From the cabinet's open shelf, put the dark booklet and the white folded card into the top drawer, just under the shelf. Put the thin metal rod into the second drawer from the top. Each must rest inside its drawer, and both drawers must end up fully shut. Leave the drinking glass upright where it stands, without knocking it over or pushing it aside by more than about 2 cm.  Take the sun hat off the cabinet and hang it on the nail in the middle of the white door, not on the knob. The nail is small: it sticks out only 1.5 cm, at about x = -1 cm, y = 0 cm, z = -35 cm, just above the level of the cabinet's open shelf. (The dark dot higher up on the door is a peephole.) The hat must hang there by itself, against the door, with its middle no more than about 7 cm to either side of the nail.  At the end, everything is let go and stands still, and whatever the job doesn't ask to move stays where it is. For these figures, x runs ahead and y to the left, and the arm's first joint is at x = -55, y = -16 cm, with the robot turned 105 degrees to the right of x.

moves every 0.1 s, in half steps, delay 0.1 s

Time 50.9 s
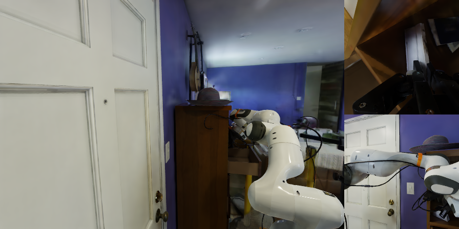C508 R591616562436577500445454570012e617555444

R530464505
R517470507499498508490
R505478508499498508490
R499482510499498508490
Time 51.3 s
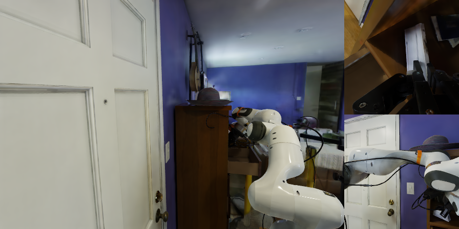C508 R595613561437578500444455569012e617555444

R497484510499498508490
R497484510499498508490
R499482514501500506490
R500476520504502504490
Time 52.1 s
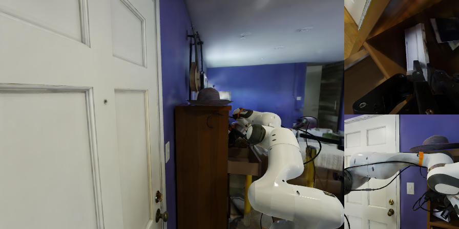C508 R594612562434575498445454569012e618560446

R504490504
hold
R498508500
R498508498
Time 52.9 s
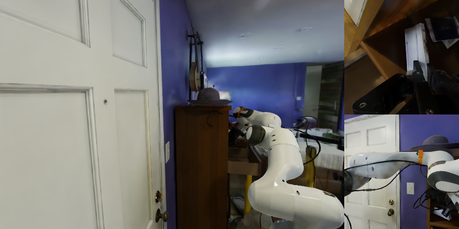C508 R594611563434575498445453570012e618561446

R537498495494514496490
R571498492489530493490
R603496489483542491490
R620496480479548488490
R623496474477550488490
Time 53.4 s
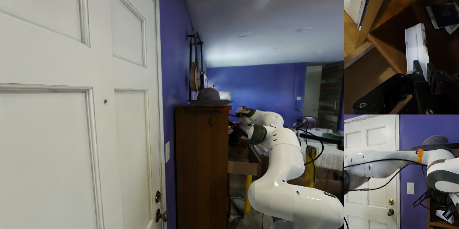C508 R606611563437577503456460581012e621559444

R617498474477550488490
R602520477477550488490
R590542480477550490490
R558576483481544492490
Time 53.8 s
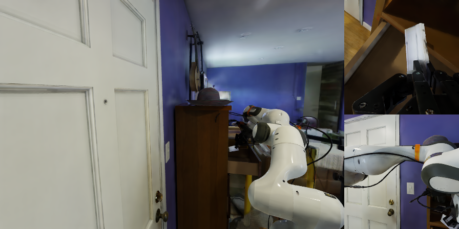C508 R623612561443581509475472593012e624556441

R529600484483536493490
R507614487486530495490
R497618486488526495490
R495608486490522495490
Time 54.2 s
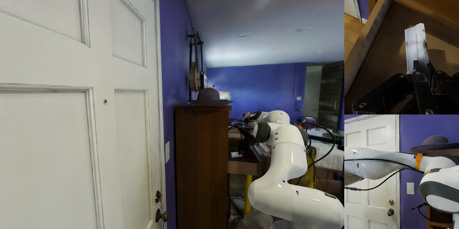C508 R626628562447584512490480597011e624555441

R495598486492518495490
R497584488496514498490
R499574490498510500490
R503550492500508500490
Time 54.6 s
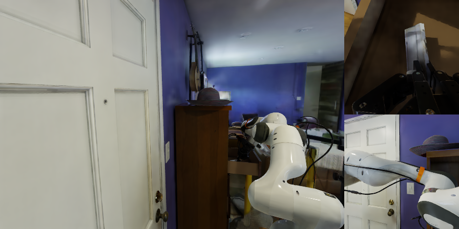C508 R624642561449585512495483598011e623556441

R504530494
R506514495500504500523
R506506495502504500523
R506504497502504500522
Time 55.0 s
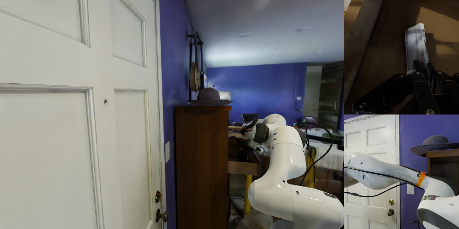C508 R624645561450585512496483599021e623556442

R504504494502502500513
R503502492
R501498492
R499496494
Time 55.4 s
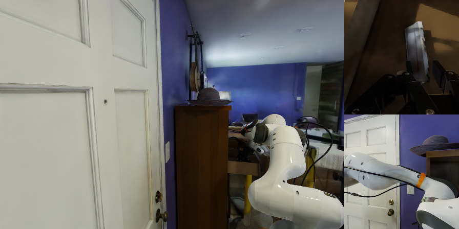C508 R625646561450585514498483599034e623556442

R498494496
R498496498
hold
hold
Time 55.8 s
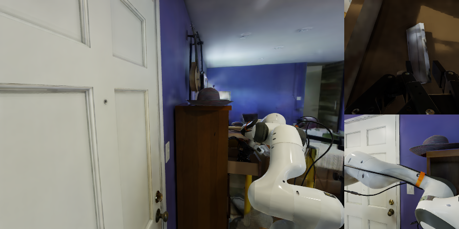C508 R625645560450585514497483598034e623555441

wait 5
R504470500
R508440501
R500404498495504510500
R492378495491508517500
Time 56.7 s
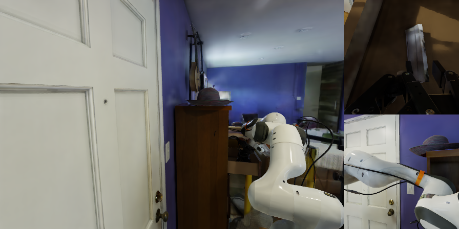C508 R625641561450585514497481598034e623553440

R476364494485516531491
R464362495481520539491
R444374499476520544487
R427388504474518548494
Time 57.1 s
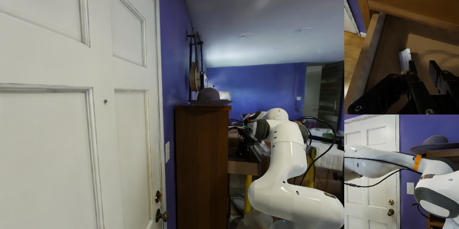C508 R620621560438577514506487599024e623551439

R400418514472514548487
R382442522470510548493
R367470531468506545487
R360486536468504543494
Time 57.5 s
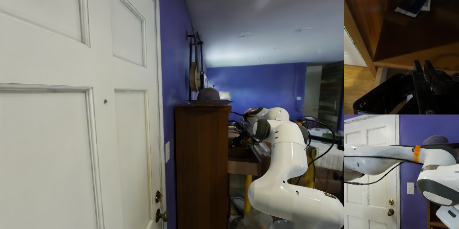C508 R602610561423563509513501599011e622553441

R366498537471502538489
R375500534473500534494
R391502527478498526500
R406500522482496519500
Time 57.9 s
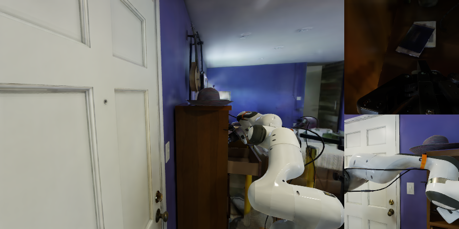C508 R580611565414551502511515598000e618562446

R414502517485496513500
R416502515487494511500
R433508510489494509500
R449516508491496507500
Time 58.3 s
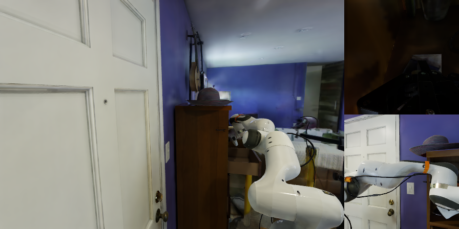C508 R565613566412547496506519598000e614568450

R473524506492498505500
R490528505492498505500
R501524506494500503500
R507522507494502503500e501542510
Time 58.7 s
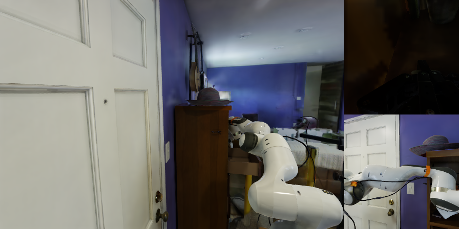C508 R560618566411546494504520598000e611572452

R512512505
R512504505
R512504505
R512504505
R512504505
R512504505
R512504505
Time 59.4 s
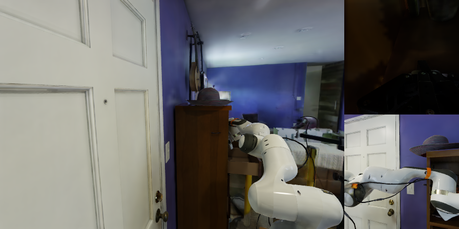C508 R559619566411545494504521598000e611574453

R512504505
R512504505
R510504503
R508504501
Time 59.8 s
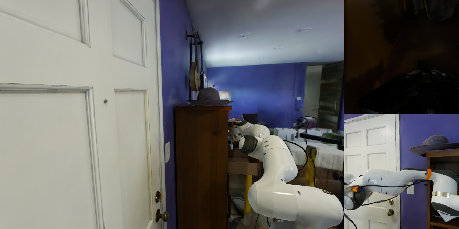C508 R560619567410543494504523597000e611576453

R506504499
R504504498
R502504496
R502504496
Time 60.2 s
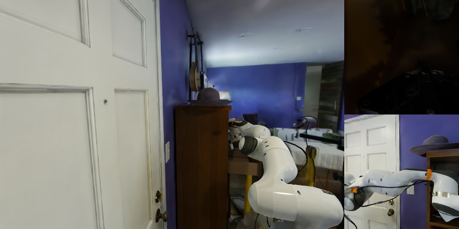C508 R561619568411544494504523597000e611577453

R500504496
R500504496
R502486496
R506470497
R529470484502498496500
R550468474506496497500
R565470461508494497500
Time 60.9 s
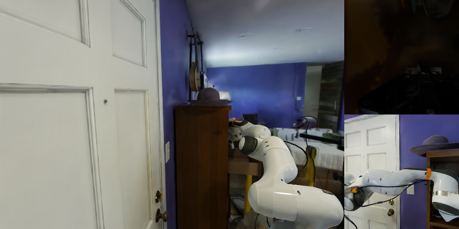C508 R565618568412547495506522597000e613576453

R572472450510492497500
R561482449508492499500
R544492450508492499500
R519504460506492499500
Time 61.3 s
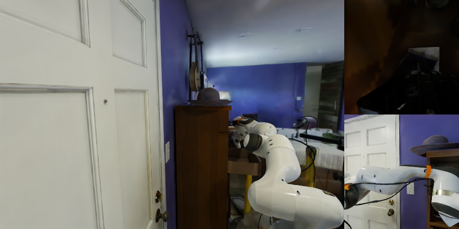C508 R576618564412548495505519598000e617572451

R501512466504492498500
R490506473504494498500
R490506475
R492506477
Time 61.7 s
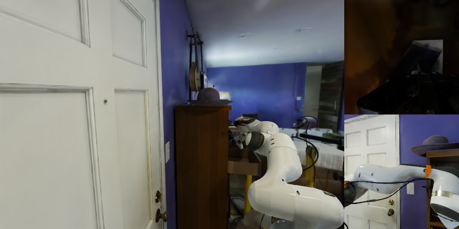C508 R578618563412548494504518598000e619570450

R492506479
R492506481
R494506481
R494506481
R494506481
R503506486
R513506493504498498500
R522506498506498497500
R534508503506500497500
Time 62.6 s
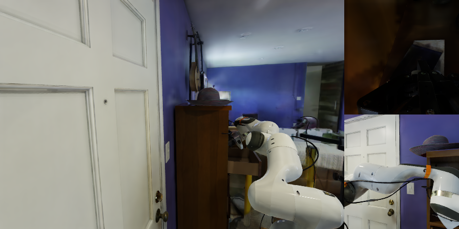C508 R578618562412548494504518598000e619570449

R550508504510500495500
R558508503512502495500
R564508503515502493500
R562504503515502493500
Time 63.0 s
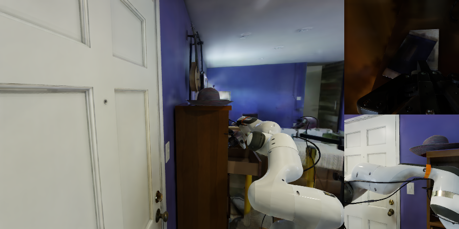C508 R586619563414550498506515599000e621570449

R560500505515502493500
R558500507515502493500
R554500507515502493500
R548500506515502493500
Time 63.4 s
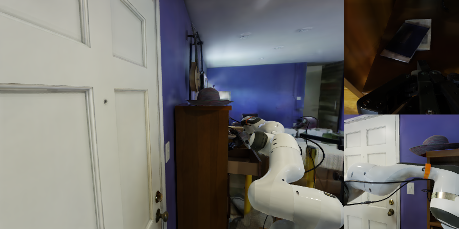C508 R595620564415552501508511599000e624570448

R538500507512502495500
R530500507512502495500
R522484504510502495500
R516468501508502495500
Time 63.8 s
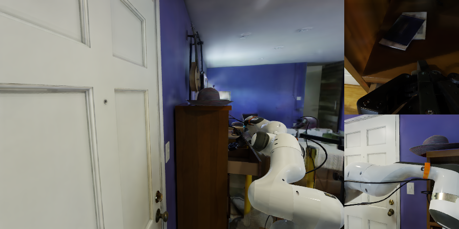C508 R600620564415553504510508599000e625569447

R523462490507512489521
R528458478506522480521
R531462461502530476537
R531464440500534474527
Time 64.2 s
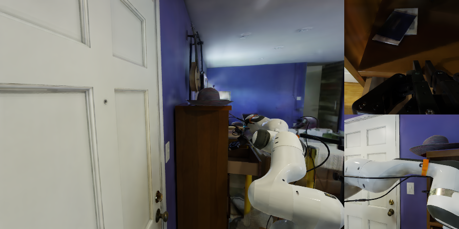C508 R605617566420559512519505598022e625562443

R532470426498538474537
R533476418496540476527
R529480416496540478537
R525484418496538482527
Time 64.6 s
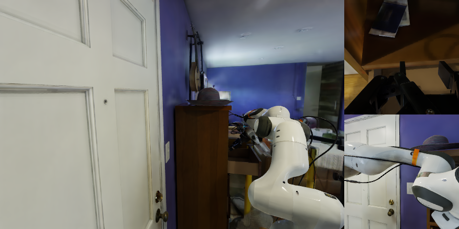C508 R611615562432569524535502594060e622544434

R516486427497532486518
R509488439497526490508
R502490452498518496500
R499492462500514498500
